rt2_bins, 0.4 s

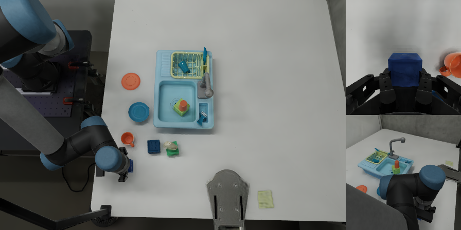R 391 -380 81, 0 0 -100, -7 100 0, 42. Camera 594 -456 1095, -1 29 -96, 100 2 0

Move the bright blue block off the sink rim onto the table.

0 128 129 120 128 128 128 249
